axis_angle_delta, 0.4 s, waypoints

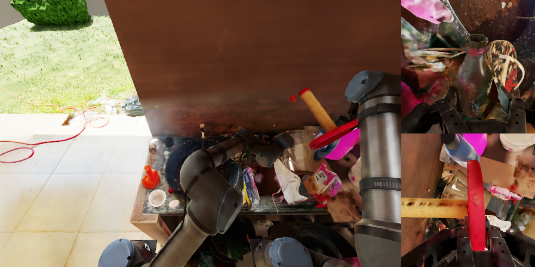R 389 -580 453, 25 -2 -97, -91 -34 -23, 23. L 524 -306 34, 31 31 -90, 65 62 44, 70. Camera -42 -2 911, 66 1 -75, 0 -100 -1

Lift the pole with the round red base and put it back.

right gripper: 0.0
left position: 0.4 0.7 -1.8; rotation: 0.84 0.55 0.02 0.5; gripper: 7.0
